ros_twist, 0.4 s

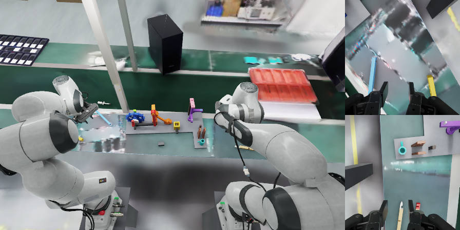R 374 -299 266, 2 -2 -100, 100 -1 2, 37. L 429 510 189, 0 0 -100, -83 56 0, 38. Camera -132 6 1185, 53 0 -85, 4 -100 2

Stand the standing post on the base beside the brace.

right_twist: {linear: {x: 0.000, y: -0.001, z: 0.000}, angular: {x: 0.01, y: 0.00, z: 0.00}}
right_gripper: {position: 0.037}
left_twist: {linear: {x: -0.064, y: 0.237, z: -0.141}, angular: {x: 0.00, y: -0.01, z: 0.36}}
left_gripper: {position: 0.038}
